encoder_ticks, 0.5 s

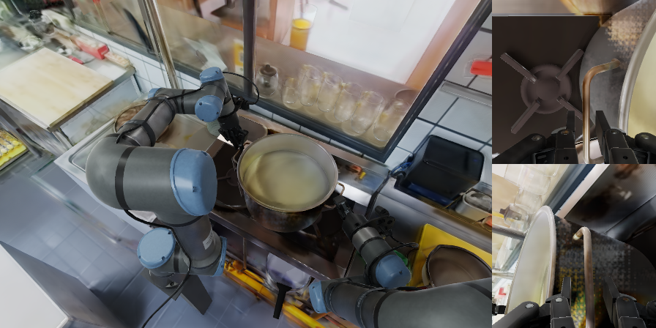R joints -50 -100 -153 49 92 65, 442 -93 205, 68 62 -40, -1 -54 -84, 31. L joints -63 -90 -110 -79 74 30, 472 317 196, -1 -33 -94, -3 -94 33, 21. Camera -88 -62 1006, 50 31 -81, 53 -85 0
1479,910,313,2605,3094,2785,31,1334,1023,792,1151,2885,2384,21

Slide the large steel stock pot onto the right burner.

1479,910,313,2605,3094,2785,32,1329,1017,783,1167,2883,2379,20
